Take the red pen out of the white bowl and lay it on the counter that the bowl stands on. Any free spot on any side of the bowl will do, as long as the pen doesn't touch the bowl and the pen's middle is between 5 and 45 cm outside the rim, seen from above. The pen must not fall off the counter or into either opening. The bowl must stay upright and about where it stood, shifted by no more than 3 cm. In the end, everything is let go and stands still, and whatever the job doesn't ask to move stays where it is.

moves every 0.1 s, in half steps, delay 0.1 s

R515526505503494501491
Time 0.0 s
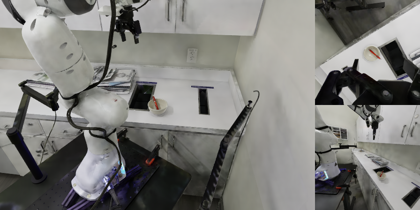C538 R465597498510599494424512564088e437522384

R530552509506486501491
R533558510506484501493
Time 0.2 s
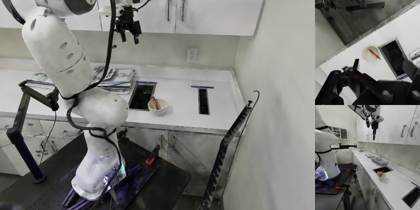C538 R465600499510599495423511563079e437522384

R542570509506478501491
R545574511508474502491
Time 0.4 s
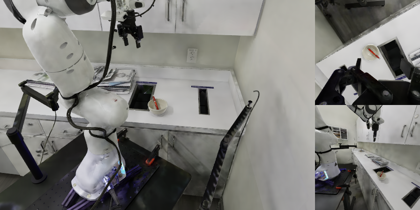C538 R467604500510599496421510561078e437522385

R549580513510470501493
R539560508509476499500
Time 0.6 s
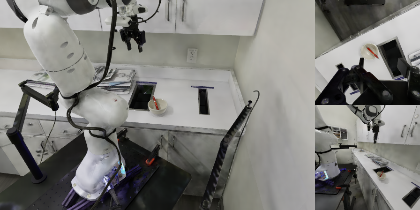C538 R470609501509600499418508556070e438522386

R539562508509474499492
R541564511512470499492
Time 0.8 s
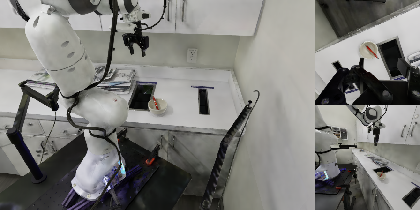C538 R473616502509600502414507550068e440522387

R542570513512468499493
R545578514513464501491
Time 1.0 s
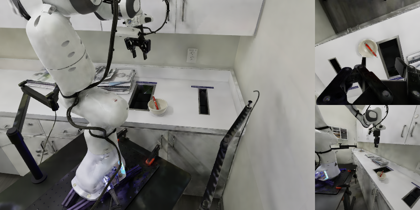C538 R476621503509599505410505544062e441522388

R543584515513462501491
R539574515511466502491
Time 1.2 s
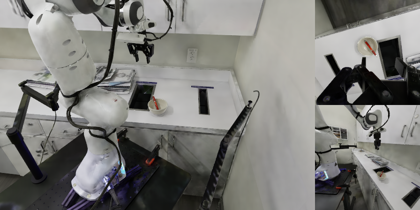C538 R479625503508599508408505538058e442522389

R534576516512464504490
R534578518515462505491
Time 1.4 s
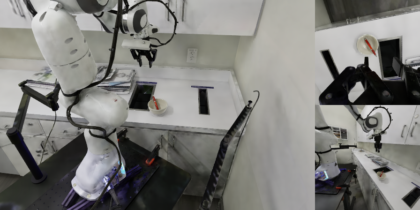C538 R483633504507599512404503528051e445522392

R529570519514466503493
R529574519514466503491
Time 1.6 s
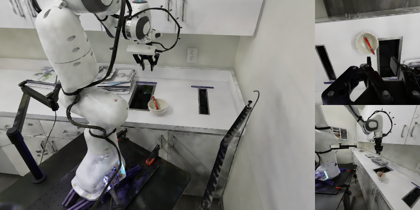C538 R485639505505599516402502519044e447522395

R529578522514464503491
R526570521514466503493
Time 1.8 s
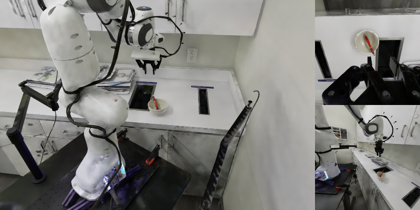C538 R487643506503598518401501514038e449522398

R527576523513464501500
R529580526513464501500
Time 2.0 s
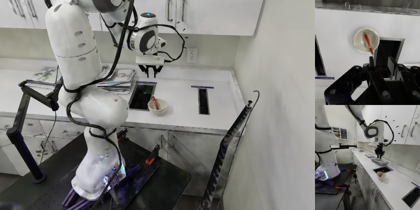C538 R489649507501598521400499505034e451523402

R527576526513466501500
R528582527513466501500
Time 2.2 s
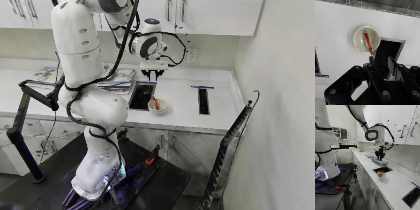C538 R490654508498597524400499497034e454524406

R529584533514466500500
R533586538514466500500
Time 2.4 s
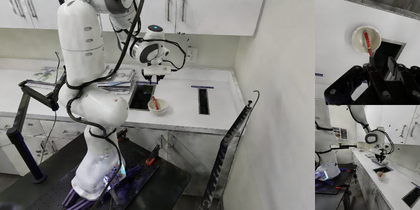C538 R492662509494596527401498487034e458527412

R531592544513466498500
R529594548512468499500
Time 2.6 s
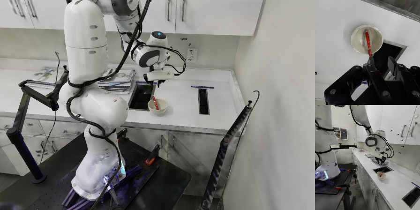C538 R493667510493595529402498480034e460529416

R525592548512472499500
R521570543510478501500
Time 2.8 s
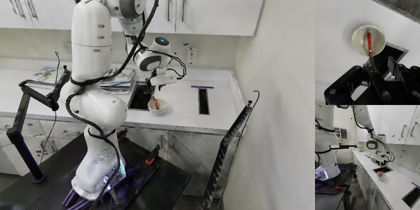C538 R495674511490595530404499473034e465532421

R518560541510486501500
R513548542509492499500
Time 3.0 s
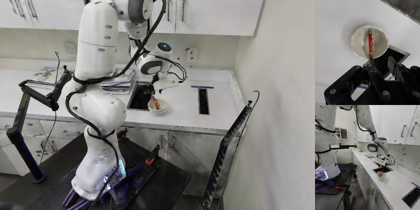C538 R496681513488594531406499467034e470536426

R509542539507494500500
R507536536506496498500
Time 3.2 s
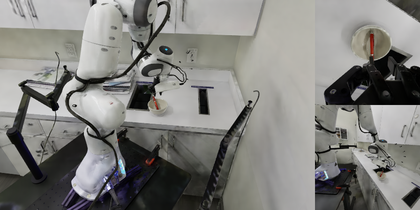C538 R496684515487594531406499466034e473539428

R508530531506496498500
R509524528506496498500
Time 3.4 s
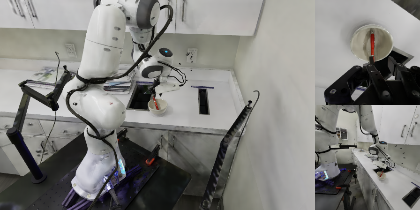C538 R496687516487594532406499465034e475541430

R509520525504498499500
R511518524
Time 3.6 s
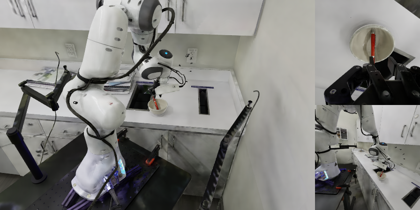C538 R496689517487594532407499465034e476542431

R510516522
R510518522506498498500
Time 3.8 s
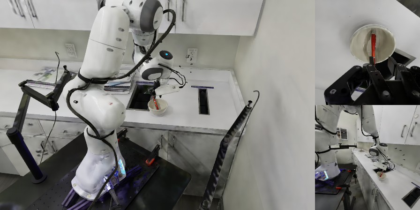C538 R496690517486594532406498465034e477543432

R509512521506498498500
R508508519506498498500
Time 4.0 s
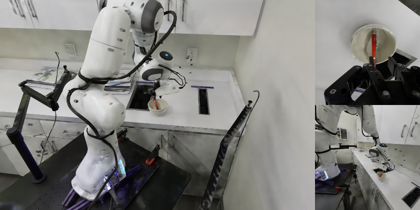C538 R496692518486594532407499464034e478544433

R509502518
R510498515
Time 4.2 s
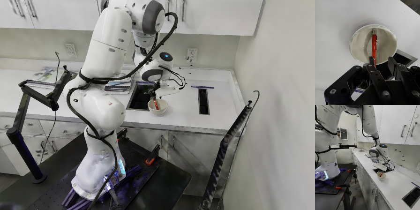C538 R496692518486594532407499464034e478545433

R510496515
R509496513
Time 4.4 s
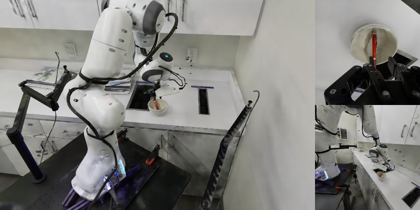C538 R496692519487594533407499464034e478545433

R508498512
R506500508
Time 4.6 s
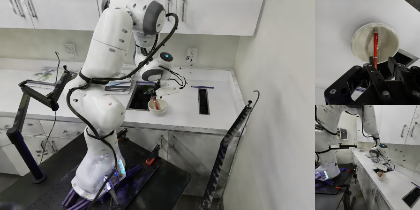C538 R496692519487593533407500464034e479545433

R502502503
hold
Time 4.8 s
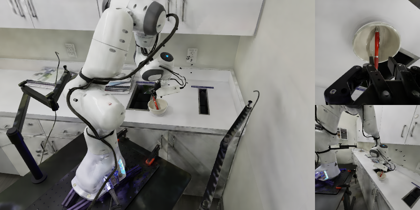C538 R497692520487593534407500464034e479545433

hold
hold
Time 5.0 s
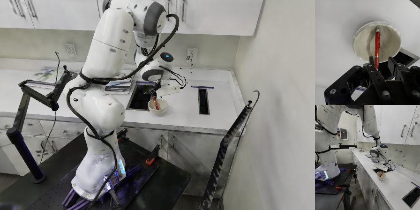C538 R497692520487593534407500464034e479546433

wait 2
R492526510497500499500
R485552522
R484558523496502498500
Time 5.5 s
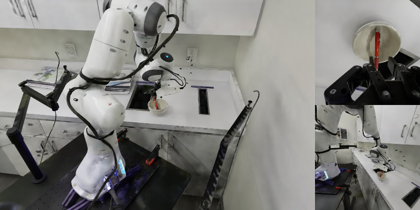C538 R496693521487593534407500464034e480547435

R485578529
R488588532
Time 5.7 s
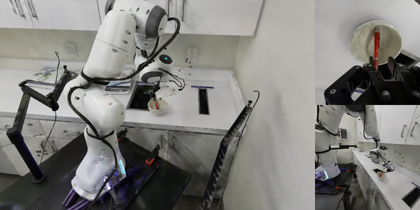C538 R494698522487593533407500463034e481550438

R494574528
R498564526
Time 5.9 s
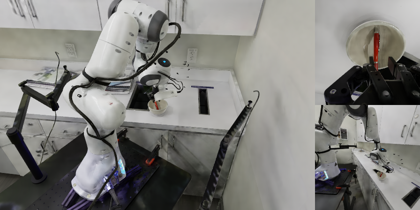C538 R493704524487593533407500464034e482555441

R499554524
R502540521
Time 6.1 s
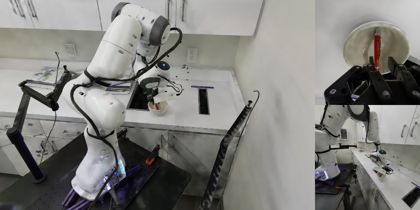C538 R493707525487593533407500464034e483558443

R500530519
R502520513
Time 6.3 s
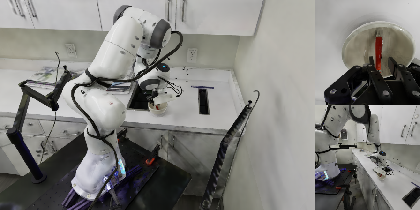C538 R493710526487593533407500465034e484560444

R501514512
R500510507
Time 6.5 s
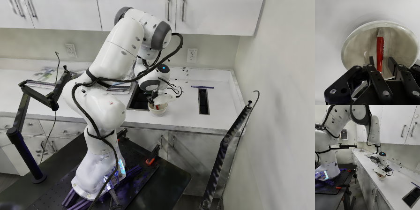C538 R493712527487593533406500465034e485562445

R501508504
R501506504
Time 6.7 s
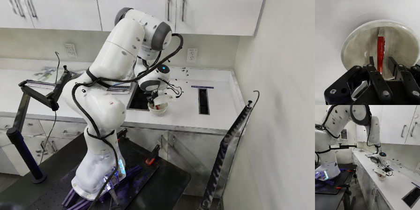C538 R493712527487593533406500465034e485563445

R501504504
R501504504
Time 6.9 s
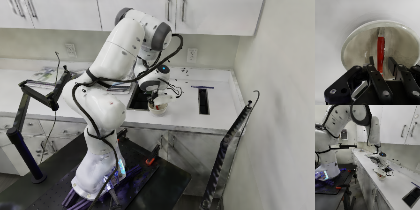C538 R493712527487593533406500465034e485563445

R499504503
R500504500496502498466
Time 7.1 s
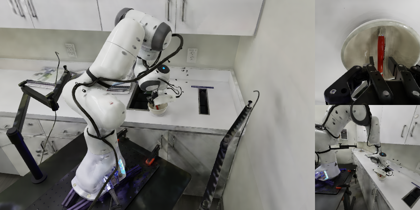C538 R493712527487593533407500464034e485563446

R502504499497502499466
R502502499497502499469
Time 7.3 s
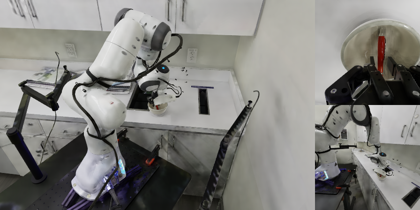C538 R493713527488594533407500464027e484563446

R502500499498502501478
R502498499498502501487
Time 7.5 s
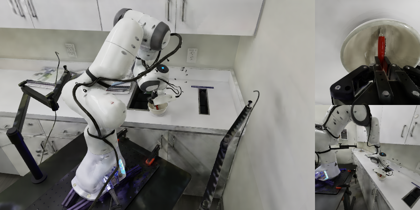C538 R493713528488594532406501465013e483563446

R499498498498500501488
R499498498498500501488
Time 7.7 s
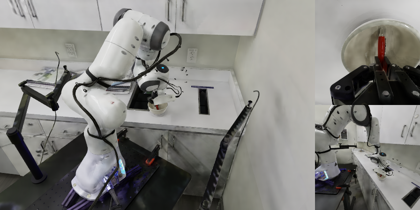C538 R493713528489594532406501465013e483563447

hold
R498498497
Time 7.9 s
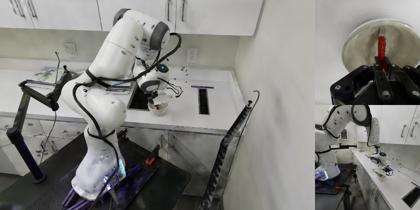C538 R493713528489594532406501465013e483563447

R498498497
R498498497
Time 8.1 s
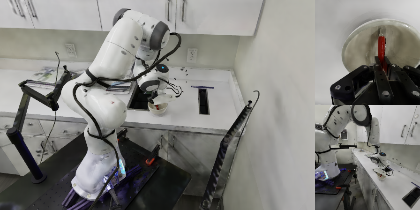C538 R493713528489594532406501465013e483563447

R498478497494498499490
R499458496488500496490
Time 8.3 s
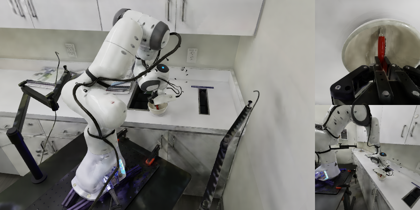C538 R493713528488594531406500465013e482562447

R501442494475500490490
R500428500467500486490
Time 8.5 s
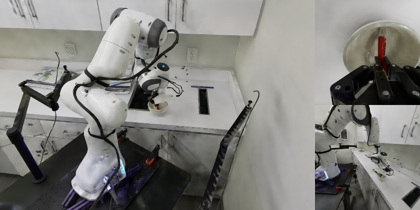C538 R494712527489595527406499465013e478561448

R503420505462500482490
R508420504459500482490
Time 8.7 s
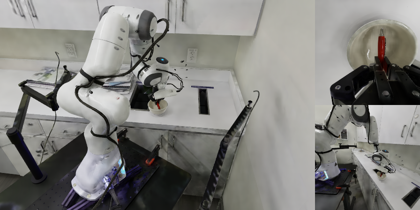C538 R495707527492598518407499464013e468557449

R510448501472502487490
R511476498484502494490
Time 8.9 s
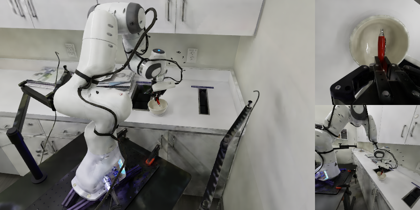C538 R495699528498600506407500464013e458554450

R510500493493502497490
R509510492
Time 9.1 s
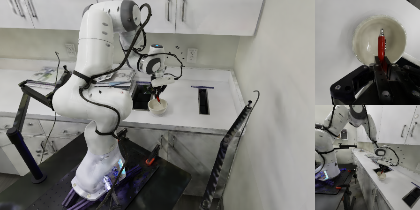C538 R495698528499600504407500465013e456553450

R504510495
R497510499
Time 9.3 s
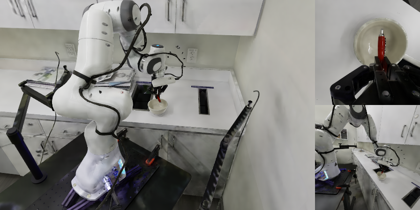C538 R496698527499600503406501465013e456553450

R496510501
R497508502
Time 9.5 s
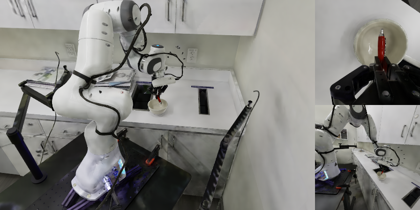C538 R496698526499600503406500465013e456553450

R497506502
R496502505
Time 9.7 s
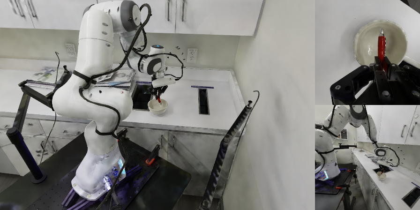C538 R496699526499600502406500465013e456554450

R499500506
R502500506
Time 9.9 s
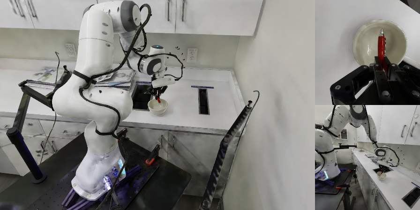C538 R496699526499600502406500465013e456554450

R503500505
R502500503
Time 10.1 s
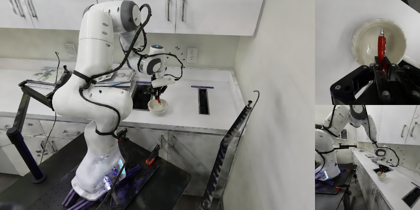C538 R495699527499600503406500465013e456554450

hold
hold
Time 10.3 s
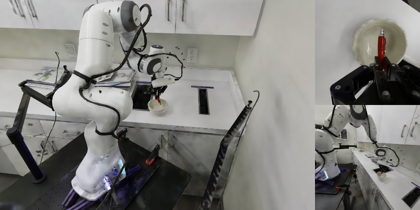C538 R495699527499600503406500465013e456554450

hold
hold
